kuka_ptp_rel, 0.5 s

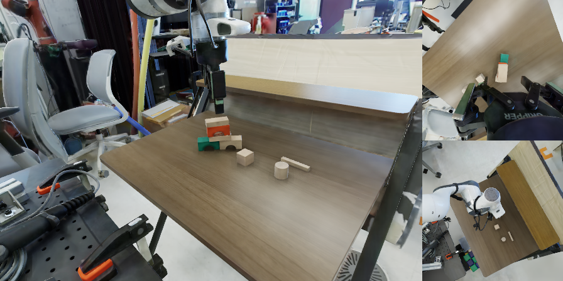R joints 15 38 -13 -100 10 137 31, 665 41 121, 0 0 -100, 54 84 0, 89. Camera 282 -396 323, 56 69 -45, 75 -66 -8

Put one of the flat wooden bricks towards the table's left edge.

PTP_REL {A1 -0.41, A2 2.75, A3 0.56, A4 0.38, A5 0.62, A6 2.36, A7 -0.33}
GRIP(88.5)
